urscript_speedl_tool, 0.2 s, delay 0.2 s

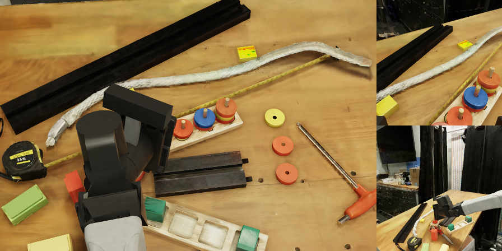R -52 724 431, 35 37 86, 92 4 -39, 32. Camera 777, 0 85 53, 100 0 0

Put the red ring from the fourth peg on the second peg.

speedl(in_tool([0.033, 0.005, -0.018, 0.02, 0.06, 0.06]), a=5)
rq_move(180)
